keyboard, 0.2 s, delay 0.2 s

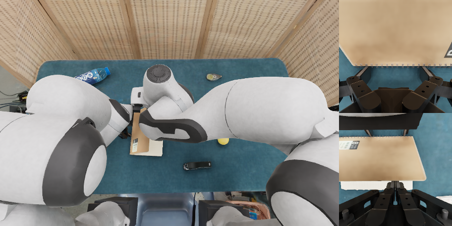R -62 756 293, -11 99 1, 3 0 100, 1. L -187 866 275, 25 97 0, -2 0 -100, 85. Camera 875, 1 93 37, 100 -1 0

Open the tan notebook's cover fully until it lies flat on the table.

R> a13 r1 w1 j6 x1 L> a16 r20 w1 k1 l5
